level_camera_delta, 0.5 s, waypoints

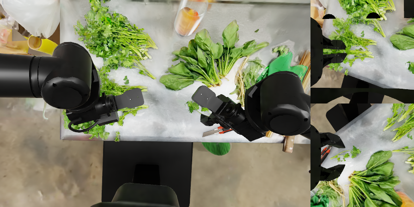R 223 664 -50, -1 100 1, 60 0 80, 65. L -144 644 -45, -9 100 -3, 24 -1 -97, 12. Camera 749, 2 100 -4, 100 -2 0

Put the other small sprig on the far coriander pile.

R505505496500499499499 L499488501500500502497
